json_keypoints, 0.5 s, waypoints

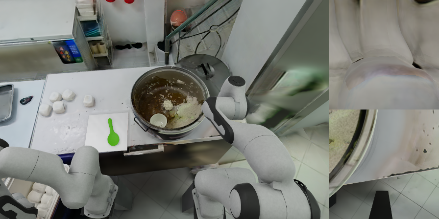R 344 -323 577, -1 0 -100, -1 -100 0, 46. L -191 697 196, -2 -10 -99, 99 -15 0, 78. Camera -165 -37 1478, 50 0 -86, 4 -100 2
{"right": {"points": [345.0, -322.2, 696.5, 344.5, -289.5, 576.5, 344.1, -355.7, 576.7]}, "left": {"points": [-189.0, 709.5, 315.5, -143.0, 689.9, 196.0, -239.5, 704.1, 196.4]}}

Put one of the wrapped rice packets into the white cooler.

{"right": {"points": [345.0, -322.5, 696.6, 344.5, -289.4, 576.6, 344.1, -355.9, 576.7]}, "left": {"points": [-189.3, 710.3, 362.9, -143.7, 690.4, 243.4, -239.8, 704.6, 243.9]}}
